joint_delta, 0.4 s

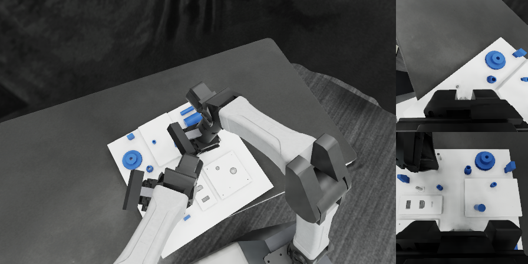R joints 12 116 92 -59 -25 -82, 394 -130 60, 2 44 -90, 99 10 7, 35. L joints -45 113 82 -64 -35 -106, 299 43 44, 37 46 -81, 84 -53 8, 5. Camera 147 0 762, 38 -18 -91, -43 -90 0

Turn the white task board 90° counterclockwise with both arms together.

R502538481525464496489 L495530481488490489495
